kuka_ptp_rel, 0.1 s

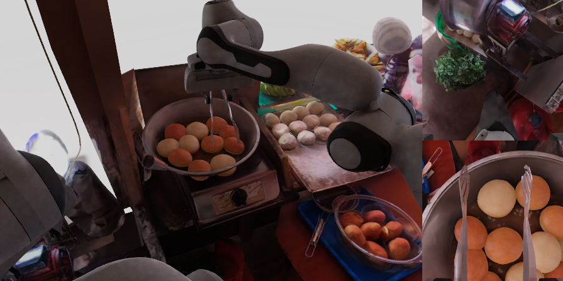R joints 29 49 1 -44 3 86 -105, 637 76 332, -14 0 -99, 1 100 0, 57. L joints 32 -59 15 -153 13 95 35, 154 512 408, 0 -1 -100, 75 -66 0, 78. Camera -242 279 983, 72 -15 -67, -20 -98 0

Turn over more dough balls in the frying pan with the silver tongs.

R: PTP_REL {A1 -0.03, A2 -0.73, A3 0.02, A4 -0.89, A5 0.00, A6 0.18, A7 -0.01}
R: GRIP(56.1)
